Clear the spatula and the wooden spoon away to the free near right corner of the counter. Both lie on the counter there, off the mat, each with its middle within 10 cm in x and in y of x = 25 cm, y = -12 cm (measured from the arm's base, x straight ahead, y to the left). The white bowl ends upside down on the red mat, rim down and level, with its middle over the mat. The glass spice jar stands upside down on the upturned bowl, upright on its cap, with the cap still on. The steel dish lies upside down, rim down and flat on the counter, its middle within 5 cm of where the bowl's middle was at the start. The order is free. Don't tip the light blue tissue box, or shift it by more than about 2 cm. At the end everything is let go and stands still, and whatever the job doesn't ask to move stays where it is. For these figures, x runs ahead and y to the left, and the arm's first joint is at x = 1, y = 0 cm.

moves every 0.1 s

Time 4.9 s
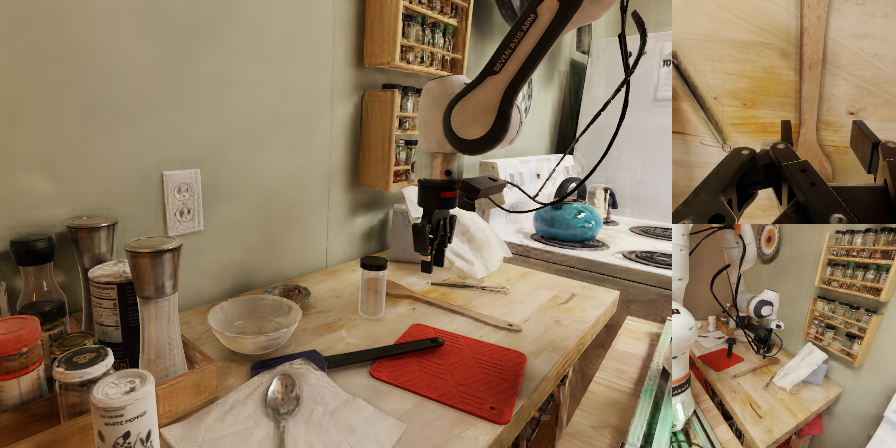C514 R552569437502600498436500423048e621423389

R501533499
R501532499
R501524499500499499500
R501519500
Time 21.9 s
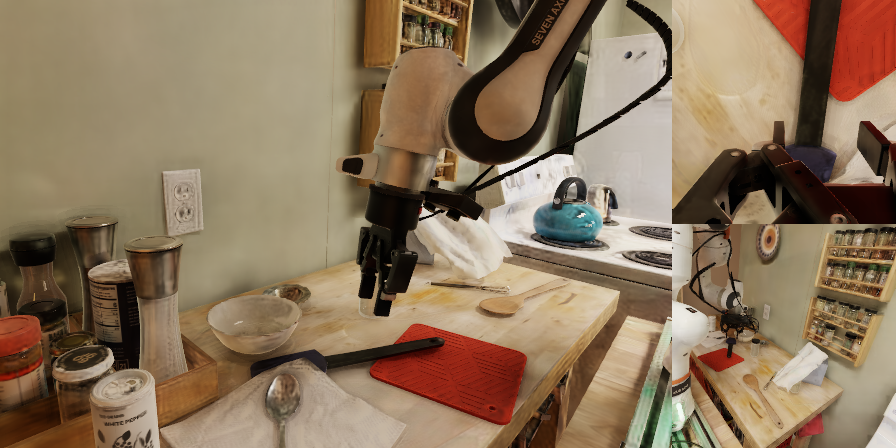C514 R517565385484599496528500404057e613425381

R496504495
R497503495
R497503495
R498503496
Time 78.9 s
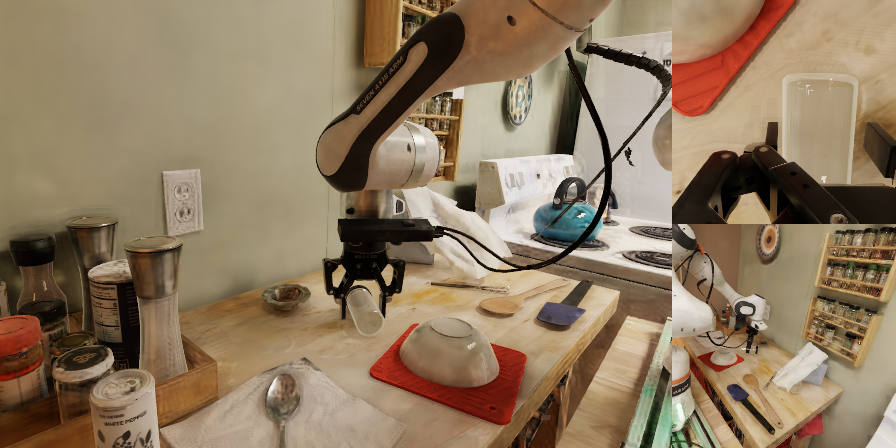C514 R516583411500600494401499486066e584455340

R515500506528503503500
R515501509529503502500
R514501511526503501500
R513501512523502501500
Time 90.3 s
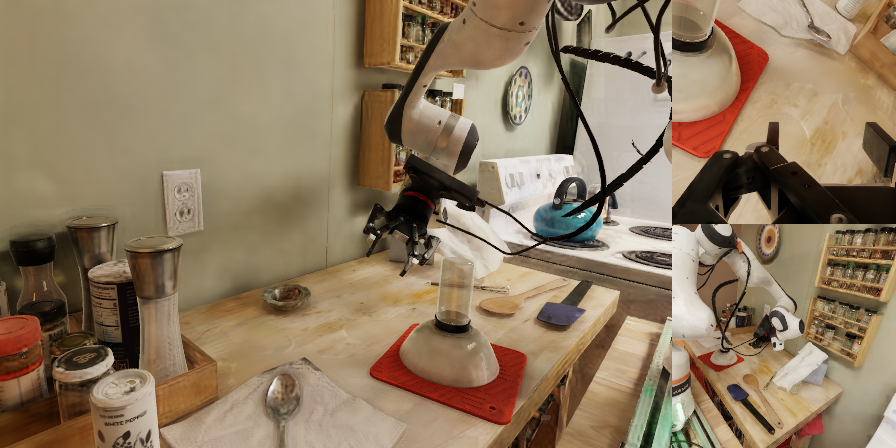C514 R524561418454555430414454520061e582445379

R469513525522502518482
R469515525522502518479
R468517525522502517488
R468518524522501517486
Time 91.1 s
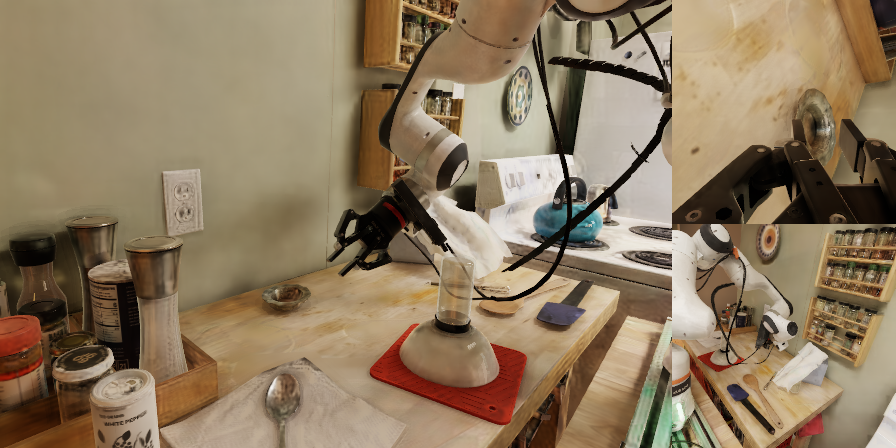C514 R503568432429557458436423502032e577451374

R483522511516499508500
R487522508515499507500
R489521507514500507500
R491519506513500506500
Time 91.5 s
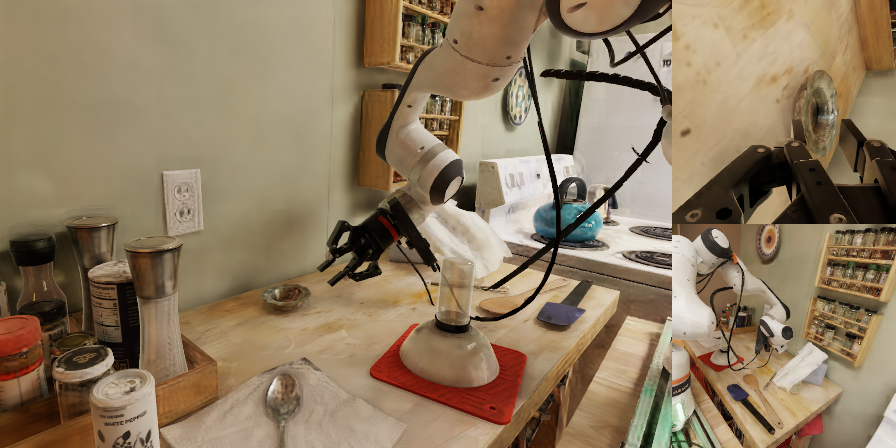C514 R499573434425556466442419494032e573455372

R493515505511499505500
R495512504510499504500
R496511504509499504500
R496510504509499503500
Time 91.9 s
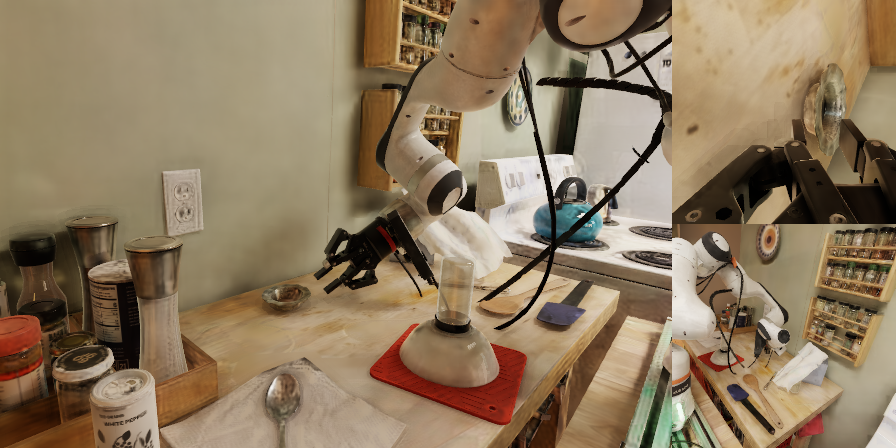C514 R497577435422555470446417489032e572458371

R497511503509500503500
R497510503508500503500
R498507502506499502500
R500504502505499501500
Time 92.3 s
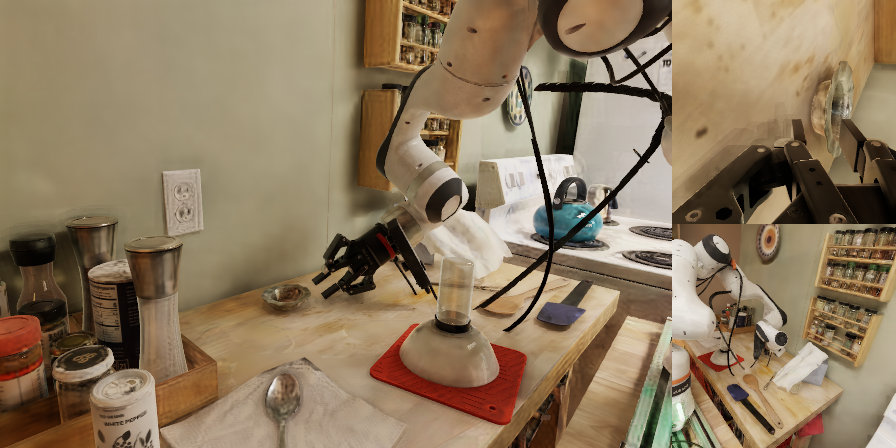C514 R496579435421554472447416487032e571460370

R500502502505499501500
R500500502505499501500
R500500502504498501500
R500501501503499500500
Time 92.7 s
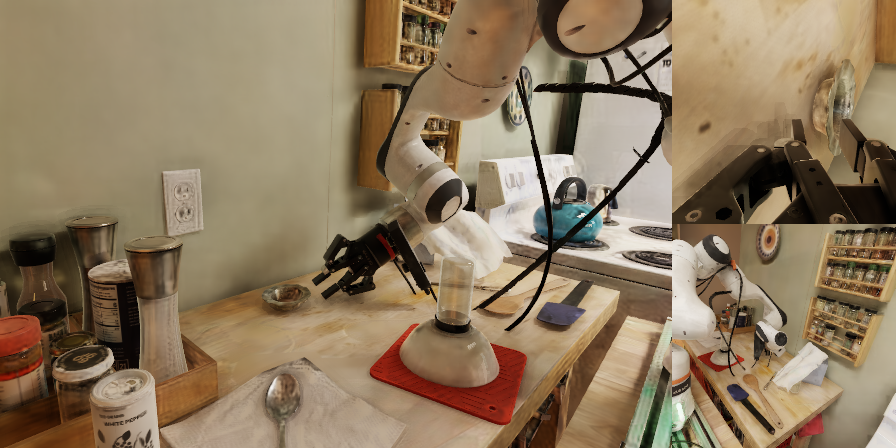C514 R496580435420554473448416485032e571460370

hold
hold
hold
hold
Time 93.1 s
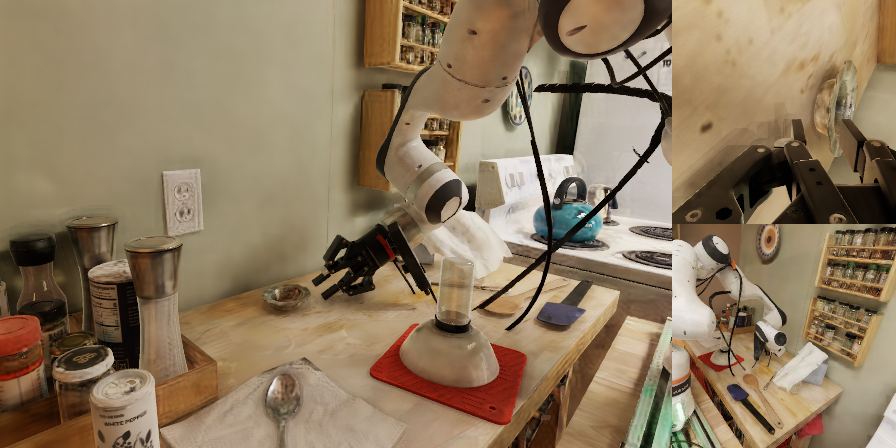C514 R496580435421555474448416483032e571460370

hold
R501499501
R501498501
hold
hold
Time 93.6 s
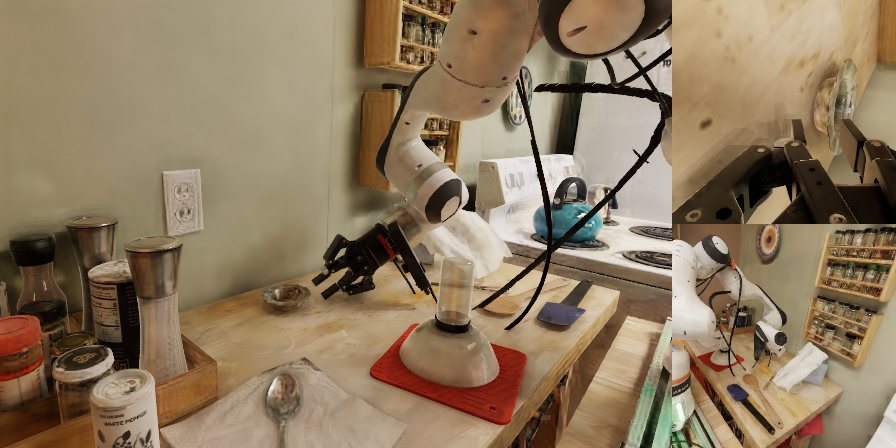C514 R496580436421555474448416483032e570460369

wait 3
R497503498
R493505497
R487506495
R483506495
R483506495
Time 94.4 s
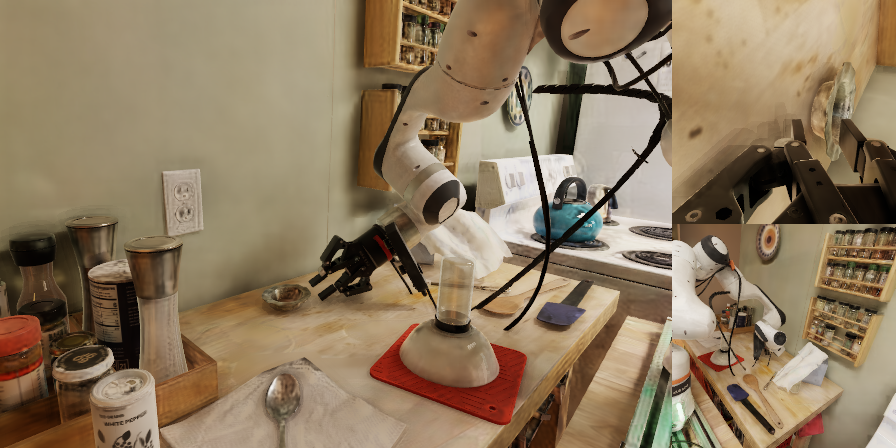C514 R494580434420555474448416482032e570461368

R483506496
R484505497
R485504497
R486504498
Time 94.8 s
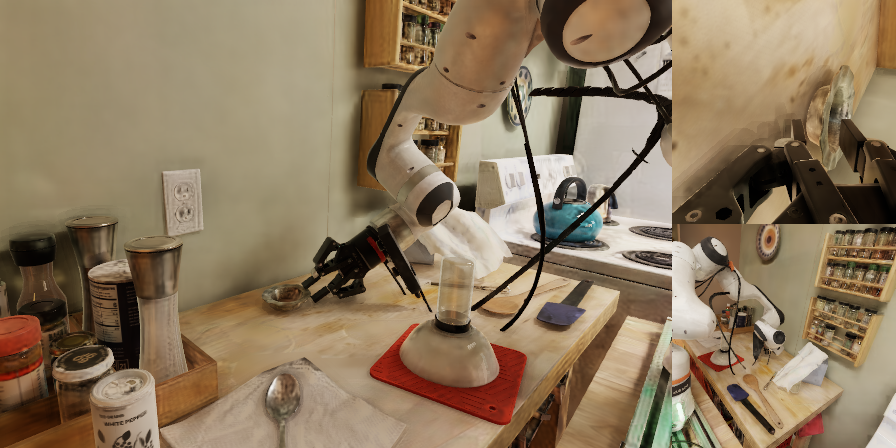C514 R491581433421555474448416482032e570462367

R486503498
R486503498
R488503498
R490503499
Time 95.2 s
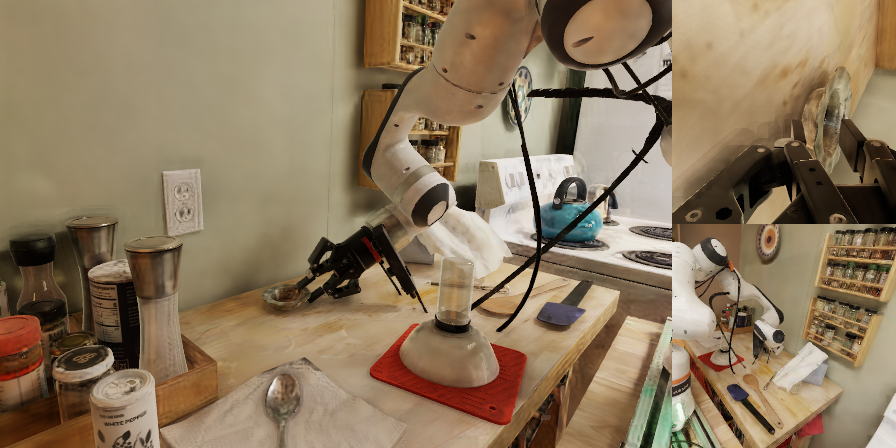C514 R489581432421555474448416482032e569463367

R493504500
R494503501
R494503501
R494503501
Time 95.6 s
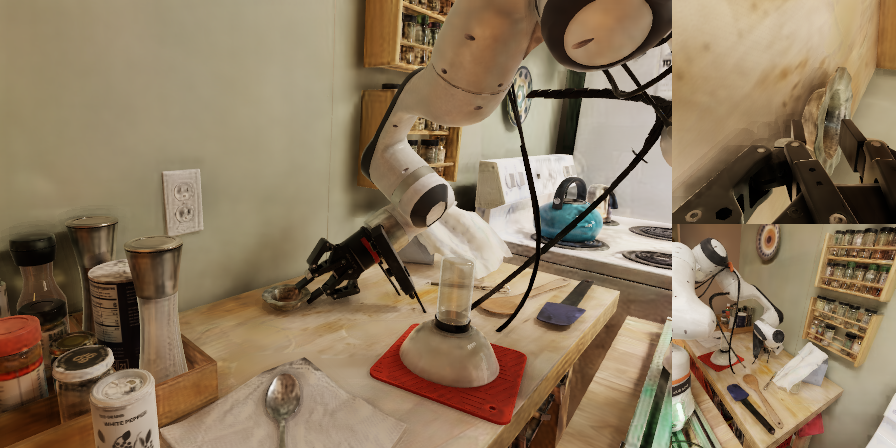C514 R488581432421555474448417482032e569463367

R495502501
R497502501
R499502502
R500502501
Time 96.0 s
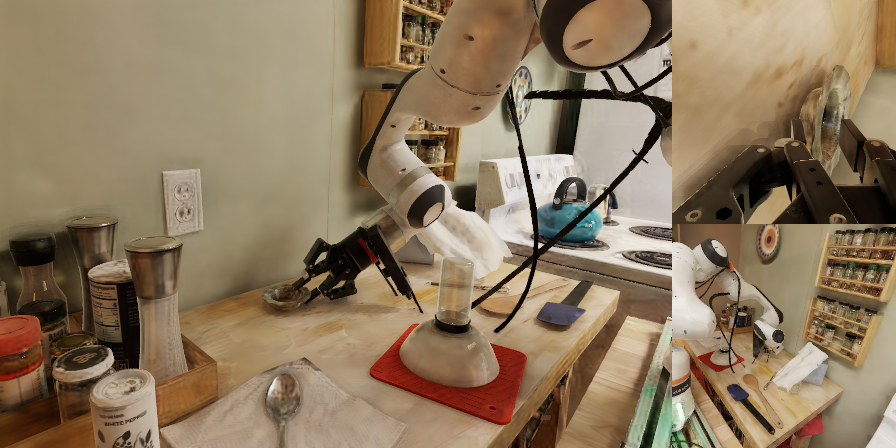C514 R487581432421555474448416483032e569463367

R501502501
R501502500
R502502499
R502502499
R502499499499499502500
R501496499499499505500
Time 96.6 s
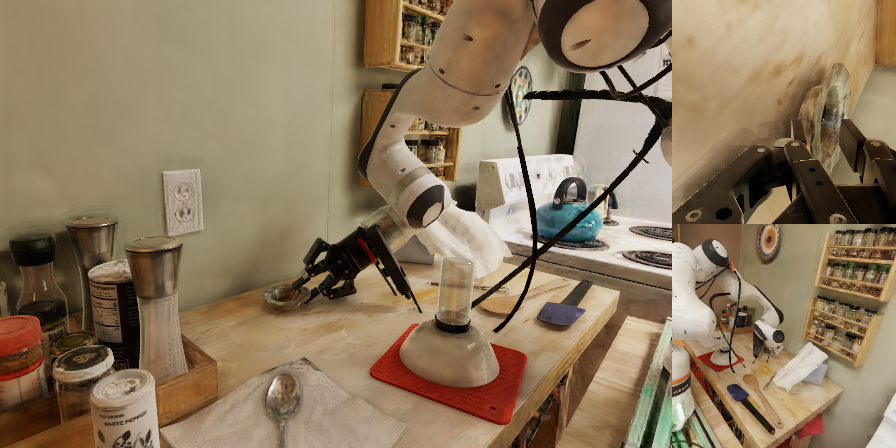C514 R486581433420554474448416484032e569464368

R501492499497499509493
R501487498496499512493
R502485497497498513484
R502482497498498513490
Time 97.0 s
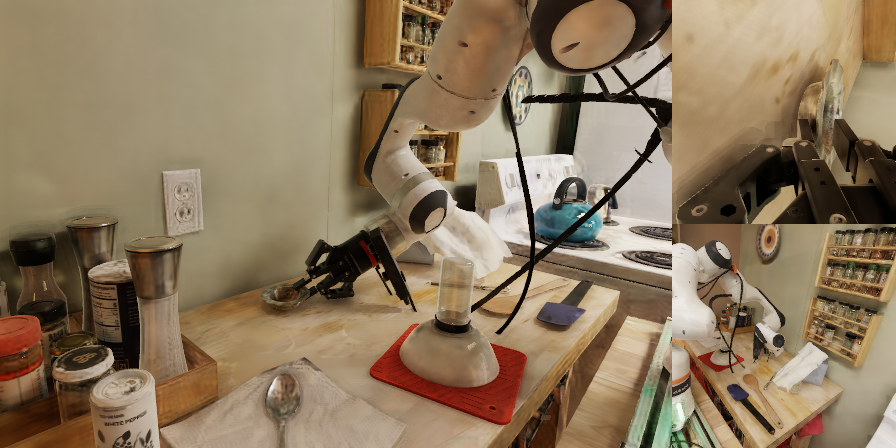C514 R486580433416548473454412487018e568464371

R502483496499498510478
R501485495499498508486
R501486494500498506487
R501487494500498505495
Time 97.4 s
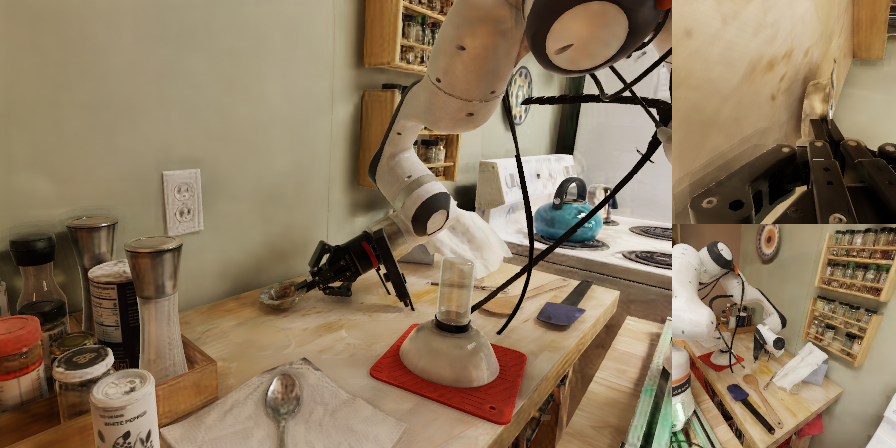C514 R486580434415544473457410488006e568464372

R502487494500498505495
R502487495500498505495
R502488496501498504495
R502490498501499503495
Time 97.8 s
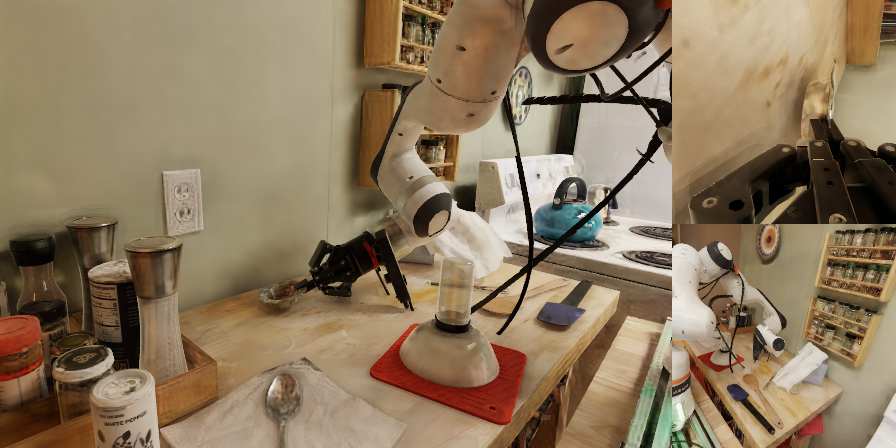C514 R486579432414542471460409487006e568464372

R502491500
R501492500
R500485495500499500495
R499477490
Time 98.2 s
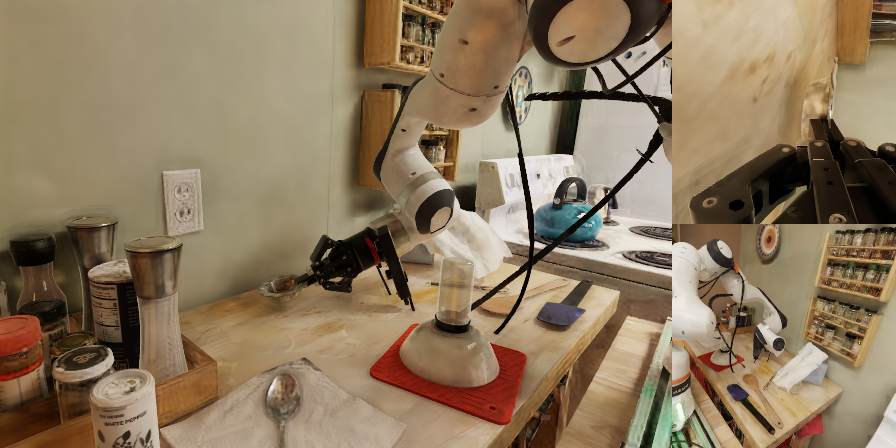C514 R486575433413540472462408487006e570462372

R498475475500495499495
R498475462500493498495
R499481458499492497495
R499488456500492496495e513485478
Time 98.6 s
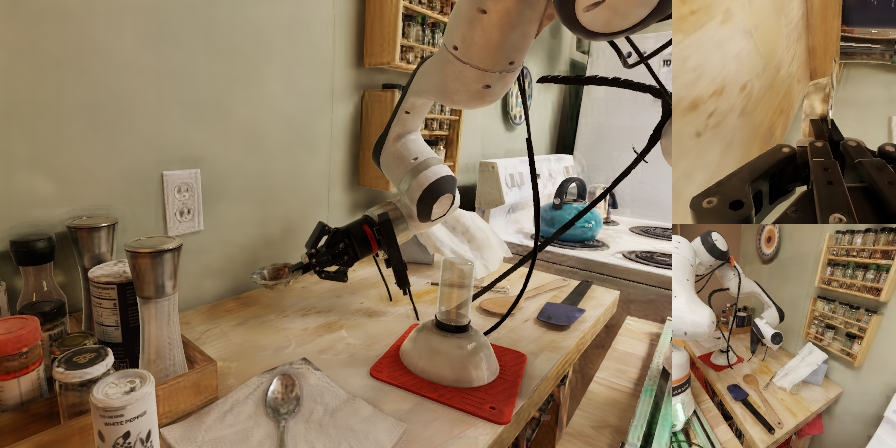C514 R484566424413537466466407485006e573456368

R500495461500493495495e510490479
R500500466501494495495
R501504471501495495495
R501505478501496495495
